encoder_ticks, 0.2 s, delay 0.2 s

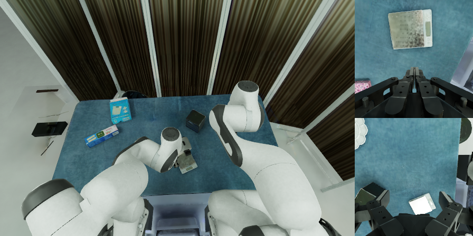R joints 1 -40 1 -152 1 113 46, 338 -242 308, 0 0 -100, -100 0 0, 85. L joints -15 -29 -34 -168 -23 143 -5, 243 31 148, 5 1 -100, -92 -38 -5, 1. Camera -120 -21 1119, 55 3 -84, 3 -100 -2
2056,1598,2056,314,2054,3337,2571,85,1879,1718,1657,133,1790,3674,1992,1

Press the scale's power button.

2056,1598,2056,314,2054,3337,2571,85,1998,2022,1496,173,1981,3903,1716,0
